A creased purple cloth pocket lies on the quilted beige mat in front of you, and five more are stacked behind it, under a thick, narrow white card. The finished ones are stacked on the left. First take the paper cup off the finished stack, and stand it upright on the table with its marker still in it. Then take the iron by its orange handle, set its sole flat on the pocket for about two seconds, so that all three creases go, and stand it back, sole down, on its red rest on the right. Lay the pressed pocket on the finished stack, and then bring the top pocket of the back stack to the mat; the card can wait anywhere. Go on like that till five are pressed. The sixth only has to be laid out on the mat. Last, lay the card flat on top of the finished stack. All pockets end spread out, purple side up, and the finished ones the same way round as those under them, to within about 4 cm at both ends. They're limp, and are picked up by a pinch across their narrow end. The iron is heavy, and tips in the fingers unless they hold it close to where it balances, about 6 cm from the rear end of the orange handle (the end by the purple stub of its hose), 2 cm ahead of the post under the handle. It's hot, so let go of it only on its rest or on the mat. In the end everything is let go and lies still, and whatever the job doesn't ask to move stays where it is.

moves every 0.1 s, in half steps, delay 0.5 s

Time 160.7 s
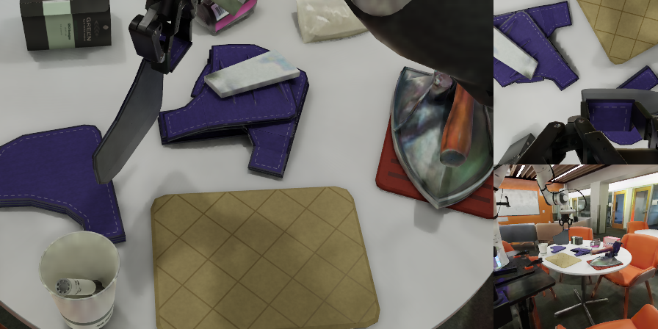C553 R490661411500600505455504411049e536542312

R428514552496538505490
R436514549496536505490
R431522549495538507490
R430528548495540507490
R443524541493532506490
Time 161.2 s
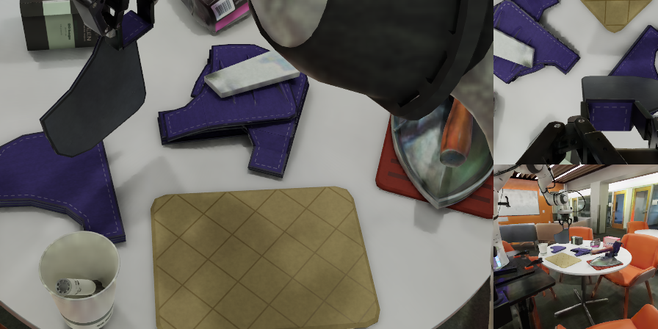C553 R478661420500600505436504424049e529551318

R449530528493530506490
R455536518495530507490
R472544490495536507490
R486550466496538505490
R501548446498538506490
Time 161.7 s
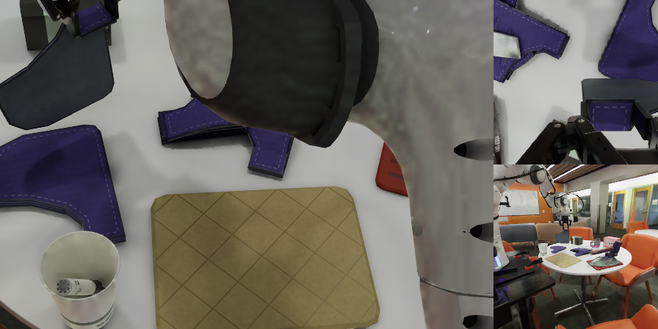C553 R465667428500600505418503442049e520564323

R514546430498536506490
R524532428496530505490
R533526416494520504490
R536520409493510501490
R536516411493506501490
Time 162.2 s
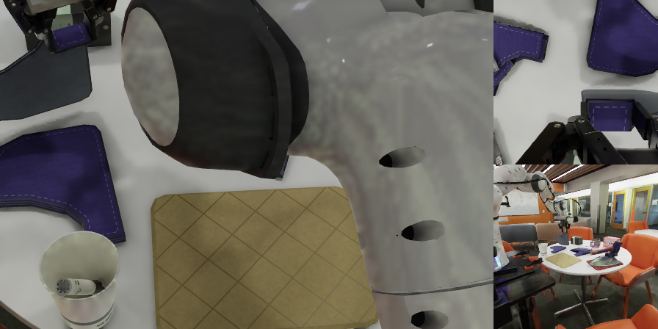C553 R458678427500600505408502461049e516572325

R537520407493504501490
R538524405493504501490
R536520411493502501490
R536524411494502499490
R534526410494502499490
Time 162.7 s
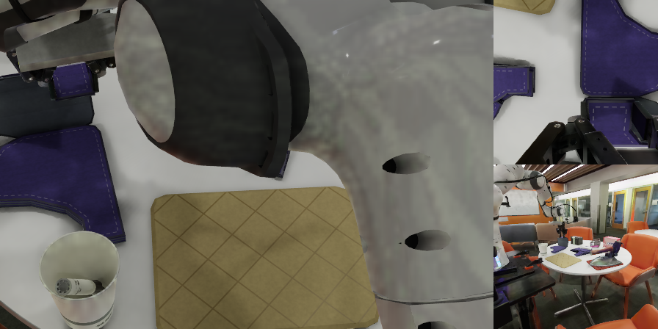C553 R461689416500600504404501471049e516568323

R529516426
R529520427
R530522430
R526512444
R525512446
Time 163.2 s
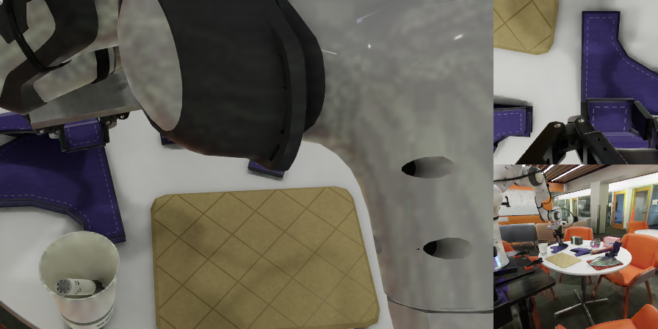C553 R465699403501600501404501471049e516564322

R523508451
R522508453
R520502458
R517500466
R516500472
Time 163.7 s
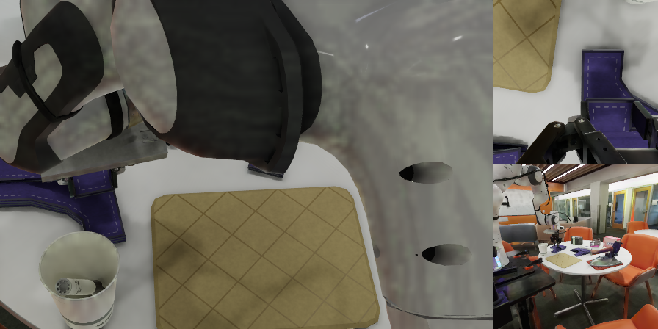C553 R468707393501600500404500472049e515563321

R515498476
R514500478
R512498481
R511500483
R511502485
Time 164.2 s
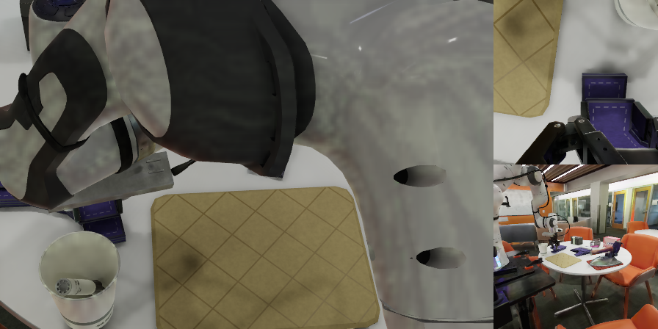C553 R469712388500600500404500472049e515563321

R510504487
R509502489
R508498491
R508496492
R508492492
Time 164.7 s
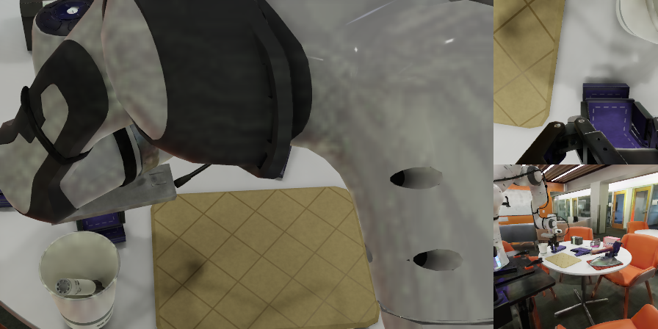C553 R470713386500600500404500472049e514563321

R508492492
R507492494
R507492494
R507490494
R507490494
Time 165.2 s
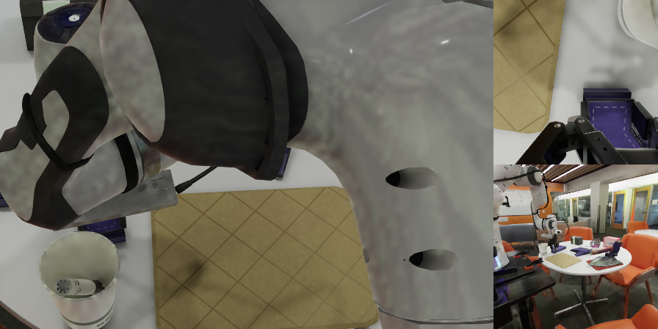C553 R470715385500600500404500472049e514564321

R504490495
R503492497
R501494498
hold
hold
hold
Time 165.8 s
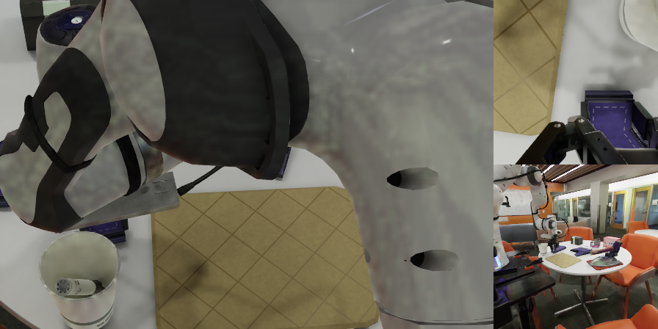C553 R471714385501600500404500472049e514563321

hold
hold
R499500502499502502517
R499500502499502502517
R497500501499500502517
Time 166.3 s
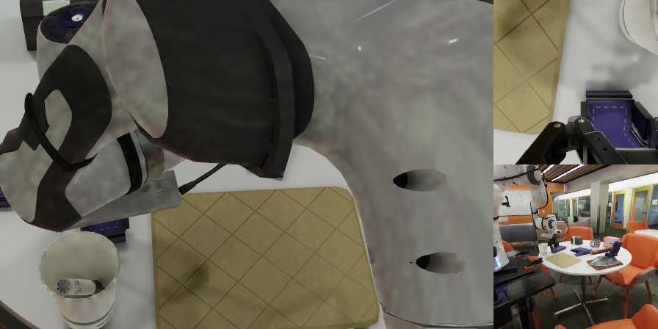C553 R471713384501600500404501472049e515562320

R496498500500500500511
R494490498500504500500
R494482498500506500500
R497460501500516500500
R499440502500524500500
R514428513500532500500
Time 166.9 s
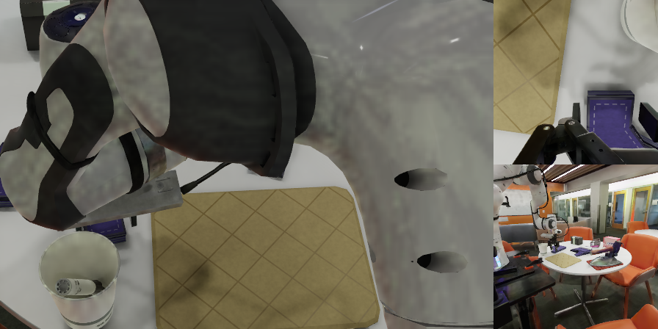C553 R472713385501600500404500473065e515562320

R529426523499536497500
R548436540499540497506
R558446553499542497506
R553464549499536497506
R553470555497538497500
